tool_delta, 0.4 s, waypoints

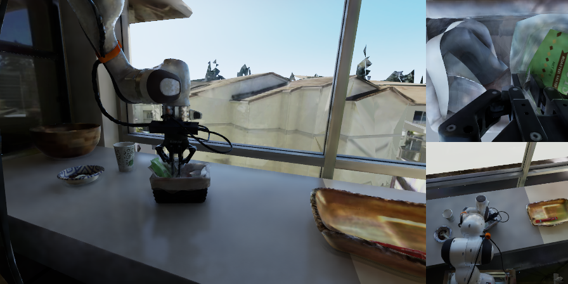R -117 254 664, -1 100 0, -100 -1 1, 19. Camera 333, 1 22 97, 100 -2 0

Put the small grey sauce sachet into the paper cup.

R501501498500501501481
